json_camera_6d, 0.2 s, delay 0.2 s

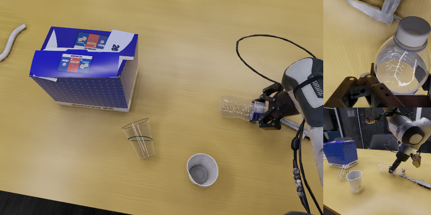R 289 13 999, -51 20 84, -21 91 -35, 63. Camera 989, 0 -34 -94
{"arm": {"position": [0.289, 0.013, 0.999], "rotation": [0.837, 0.349, 0.421, -0.208, 0.915, -0.346], "gripper": 0.063}}

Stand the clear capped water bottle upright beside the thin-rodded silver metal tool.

{"arm": {"position": [0.282, -0.002, 0.954], "rotation": [0.959, 0.262, 0.109, -0.213, 0.918, -0.335], "gripper": 0.022}}
